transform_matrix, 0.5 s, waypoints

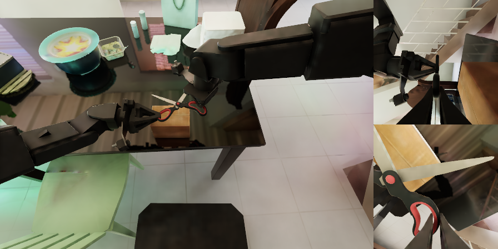R 532 -18 159, 0 1 -100, 79 -61 -1, 9. L 488 117 153, 5 -100 0, 0 0 -100, 9. Base. Camera 217 26 577, 50 0 -87, 0 -100 0
right matrix: 0.609 0.793 0.001 0.532 0.793 -0.609 0.011 -0.018 0.009 -0.005 -1.000 0.159; gripper: 0.009
left matrix: -0.999 0.001 0.047 0.488 -0.047 0.003 -0.999 0.117 -0.002 -1.000 -0.003 0.153; gripper: 0.009
base: 0.000 0.000 0.000

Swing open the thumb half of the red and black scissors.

right matrix: 0.618 0.786 0.002 0.534 0.786 -0.618 0.007 -0.021 0.007 -0.002 -1.000 0.158; gripper: 0.000
left matrix: -0.993 0.001 -0.121 0.500 0.121 0.006 -0.993 0.123 0.000 -1.000 -0.006 0.152; gripper: 0.000
base: 0.000 0.000 0.001
